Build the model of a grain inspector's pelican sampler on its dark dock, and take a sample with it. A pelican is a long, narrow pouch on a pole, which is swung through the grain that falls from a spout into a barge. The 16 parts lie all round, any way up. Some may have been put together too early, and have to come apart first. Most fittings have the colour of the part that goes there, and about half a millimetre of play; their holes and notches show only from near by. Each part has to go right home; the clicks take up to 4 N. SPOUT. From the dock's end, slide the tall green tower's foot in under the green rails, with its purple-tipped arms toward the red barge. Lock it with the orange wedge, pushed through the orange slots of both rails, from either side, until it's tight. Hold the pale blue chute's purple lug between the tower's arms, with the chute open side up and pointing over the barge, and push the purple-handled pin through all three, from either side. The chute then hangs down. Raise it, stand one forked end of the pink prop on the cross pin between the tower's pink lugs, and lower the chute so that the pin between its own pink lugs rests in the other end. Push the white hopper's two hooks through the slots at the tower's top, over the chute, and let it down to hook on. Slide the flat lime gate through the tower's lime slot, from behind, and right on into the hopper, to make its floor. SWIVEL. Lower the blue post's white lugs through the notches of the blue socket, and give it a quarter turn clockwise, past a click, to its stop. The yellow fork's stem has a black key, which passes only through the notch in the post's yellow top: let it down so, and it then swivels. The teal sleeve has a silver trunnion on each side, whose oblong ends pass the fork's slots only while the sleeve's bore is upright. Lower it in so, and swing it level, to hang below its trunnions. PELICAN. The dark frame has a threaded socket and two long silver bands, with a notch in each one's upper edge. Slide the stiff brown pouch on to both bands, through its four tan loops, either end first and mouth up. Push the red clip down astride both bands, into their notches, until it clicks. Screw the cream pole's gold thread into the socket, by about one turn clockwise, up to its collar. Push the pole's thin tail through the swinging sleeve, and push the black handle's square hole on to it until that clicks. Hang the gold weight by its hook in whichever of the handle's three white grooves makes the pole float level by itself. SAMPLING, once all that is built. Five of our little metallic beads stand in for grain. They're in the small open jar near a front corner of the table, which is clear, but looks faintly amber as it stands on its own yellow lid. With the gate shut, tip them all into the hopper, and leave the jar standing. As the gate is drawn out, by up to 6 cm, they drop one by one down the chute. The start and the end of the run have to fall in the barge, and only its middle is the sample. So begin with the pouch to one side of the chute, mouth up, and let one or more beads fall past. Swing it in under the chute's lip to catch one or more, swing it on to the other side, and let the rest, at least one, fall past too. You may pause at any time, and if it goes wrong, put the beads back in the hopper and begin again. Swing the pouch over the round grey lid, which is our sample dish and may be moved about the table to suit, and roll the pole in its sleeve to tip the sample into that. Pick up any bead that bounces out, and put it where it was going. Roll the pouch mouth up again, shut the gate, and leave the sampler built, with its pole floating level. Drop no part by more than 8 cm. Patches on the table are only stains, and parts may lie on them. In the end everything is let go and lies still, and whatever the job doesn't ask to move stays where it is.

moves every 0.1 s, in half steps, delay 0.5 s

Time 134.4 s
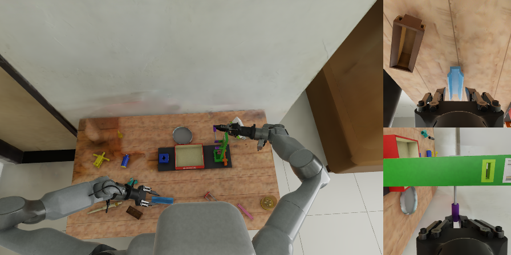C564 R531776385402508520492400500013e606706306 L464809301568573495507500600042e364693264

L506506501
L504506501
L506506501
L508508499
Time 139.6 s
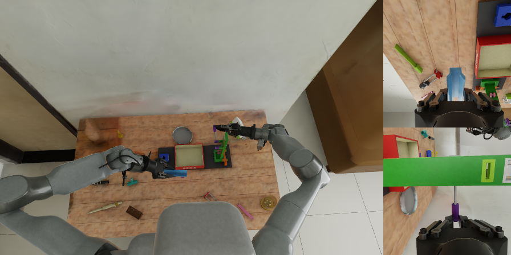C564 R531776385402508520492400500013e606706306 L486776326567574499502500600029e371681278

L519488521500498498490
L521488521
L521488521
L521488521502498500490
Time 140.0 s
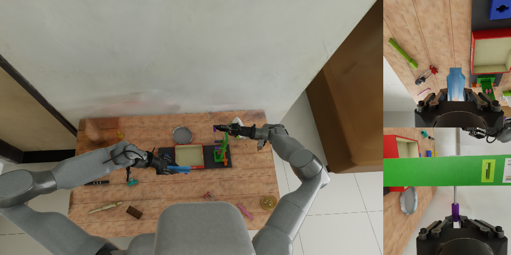C564 R531776385402508520492400500013e606706306 L490774329567574499501500600029e374680282

L521488523
L522488519
L520488519
L520488519
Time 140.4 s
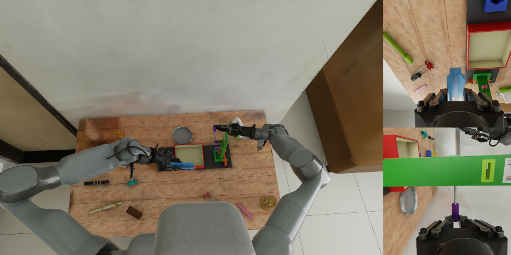C564 R531776385402508520492400500013e606706306 L494772333567574499500500600029e377679285

L521488521500498500490
L521488521
L521488521
L521486521e522486519
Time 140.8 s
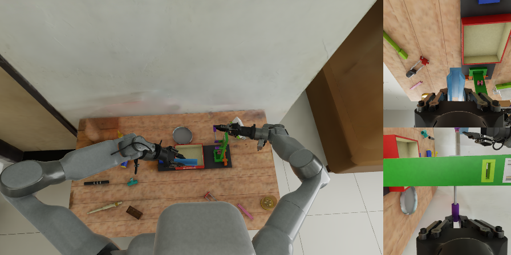C564 R531776385402508520492400500013e606706306 L498770337567574501500500600029e380679289

L522486519e522486519
L521486521500498500490
L519488521
L521486521
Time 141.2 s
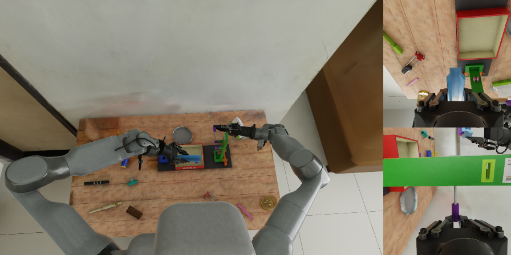C564 R531776385402508520492400500013e606706306 L502768340567574501499500600029e383678293

L519488521
L521488521502498500490
L521488521
L524486519
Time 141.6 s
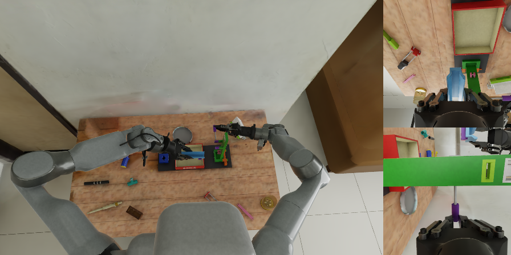C564 R531776385402508520492400500013e606706306 L506766343567574501498500600029e387676296

L522486519
L522486519500498500490
L520488519
L522490519
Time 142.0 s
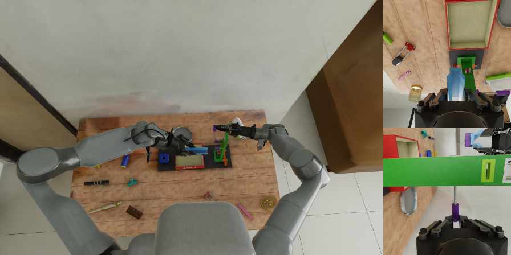C564 R531776385402508520492400500013e606706306 L510764348567574502497500600029e390675299

L524492519
L526492520
L524492519500498500490
L522492519
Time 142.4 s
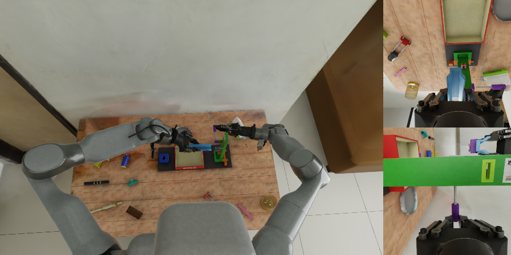C564 R531776385402508520492400500013e606706306 L514762352567575503496499600029e394674302

L522492517
L520494517
L516494514
L515494512
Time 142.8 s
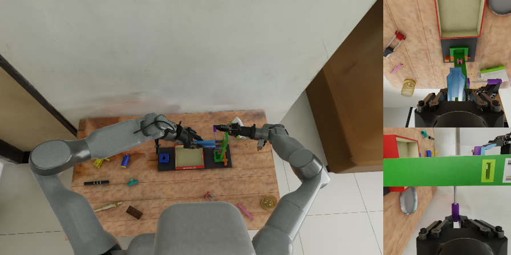C564 R531776385402508520492400500013e606706306 L519760355566575503496499600030e398674305

L511494510
L508502503
L506510501498498500490
L506512501
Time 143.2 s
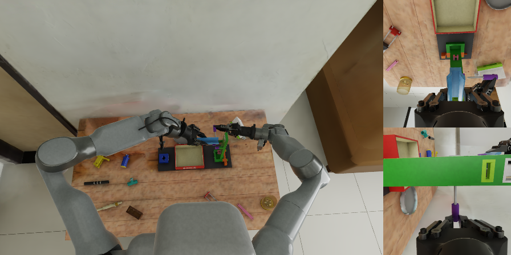C564 R531776385402508520492400500013e606706306 L522759358566575504495499600030e402674307

L506510501
L506508503
L506510501
L504510501
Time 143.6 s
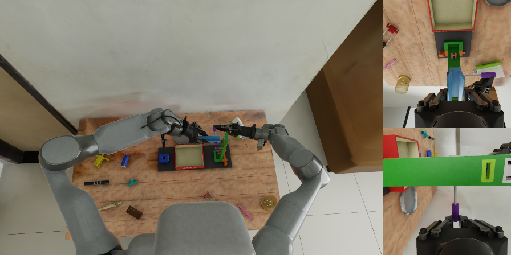C564 R531776385402508520492400500013e606706306 L524759360566575504495499600030e404674308

L504510501
L504510501
L504510501
L504510501
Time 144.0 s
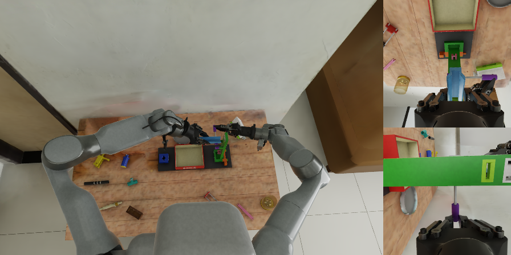C564 R531776385402508520492400500013e606706306 L525762360566575503494500600030e405676309

L504508503
L504508503
L504510503
L502508500
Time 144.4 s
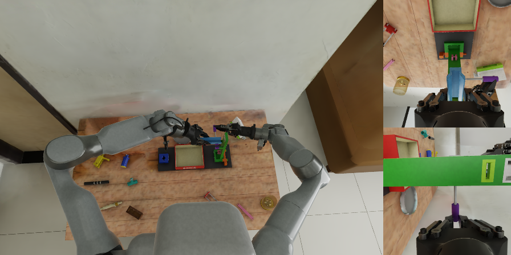C564 R531776385402508520492400500013e606706306 L526763360566575503494500600030e405677310

hold
hold
hold
hold
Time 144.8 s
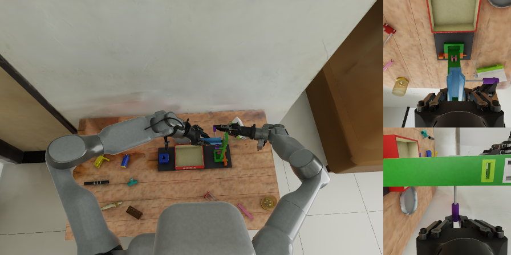C564 R531776385402508520492400500013e606706306 L526765360566575503494500600030e406677310

L502504500
L502506500502500498490
L500510500
L501508496
L498506498
L500504498
L500506500
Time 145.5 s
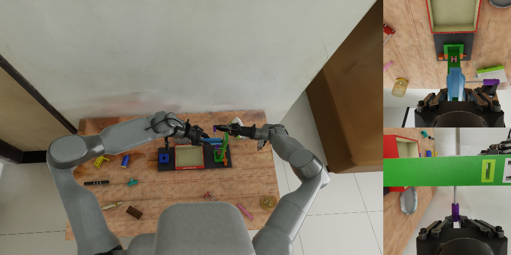C564 R531776385402508520492400500013e606706306 L526766361567575504494500600030e406678310

L500506500
L498504500
hold
hold
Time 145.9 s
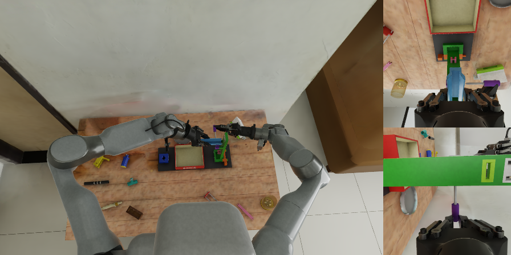C564 R531776385402508520492400500013e606706306 L527768360567574504494499600030e406679310

hold
L500504500
L500508500
L500512500
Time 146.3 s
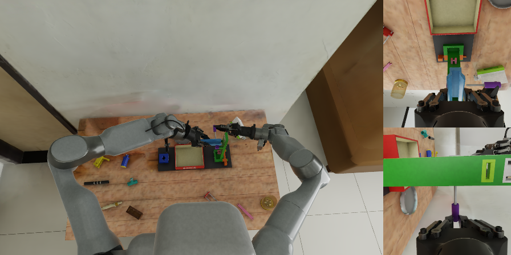C564 R531776385402508520492400500013e606706306 L526768360567574504495499600030e406680311

L500508500
L502506500
L502508500
L500510500
L500508500
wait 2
